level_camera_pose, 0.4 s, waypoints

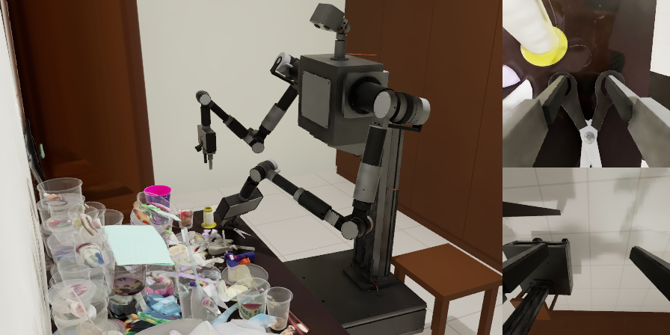R -193 773 2168, 2 100 0, -33 0 94, 82. L -84 844 1721, -35 82 45, 79 0 61, 39. Camera 864, 0 34 94, 100 0 0
R452693792502600500467500594082 L479711680465582545579500561039

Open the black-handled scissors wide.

R452693793502600500467500594082 L479712680465582545579500561038
